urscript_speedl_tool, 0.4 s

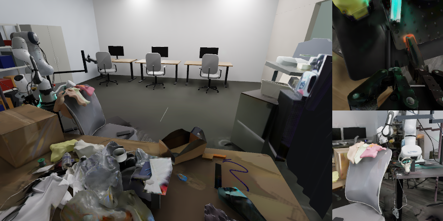R -1319 660 1580, -13 93 33, 93 0 37, 20. Camera 867, 0 41 91, 100 0 0

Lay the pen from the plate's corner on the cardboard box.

speedl(in_tool([-0.005, -0.038, 0.066, 0.03, -0.05, 0.00]), a=5)
rq_move(191)
